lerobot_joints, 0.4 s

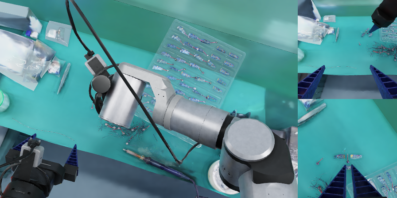R joints -77 -11 78 -65 -59 60 -59, 406 104 26, 25 25 -94, 71 -70 1, 13. L joints 49 17 -11 -141 9 29 93, 244 228 89, 80 -10 -59, -14 -99 -2, 103. Camera 197 -15 1016, 19 2 -98, 12 -99 0
{"right_j1.pos": -77.1, "right_j2.pos": -11.0, "right_j3.pos": 78.3, "right_j4.pos": -64.8, "right_j5.pos": -59.1, "right_j6.pos": 59.7, "right_j7.pos": -58.7, "right_grip.pos": 13, "left_j1.pos": 49.1, "left_j2.pos": 17.5, "left_j3.pos": -10.9, "left_j4.pos": -141.3, "left_j5.pos": 9.5, "left_j6.pos": 29.2, "left_j7.pos": 92.8, "left_grip.pos": 100}

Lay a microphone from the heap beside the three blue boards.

{"right_j1.pos": -79.7, "right_j2.pos": -20.9, "right_j3.pos": 75.9, "right_j4.pos": -84.5, "right_j5.pos": -59.4, "right_j6.pos": 67.3, "right_j7.pos": -50.2, "right_grip.pos": 39, "left_j1.pos": 49.1, "left_j2.pos": 17.5, "left_j3.pos": -10.9, "left_j4.pos": -141.3, "left_j5.pos": 9.5, "left_j6.pos": 29.2, "left_j7.pos": 92.8, "left_grip.pos": 100}
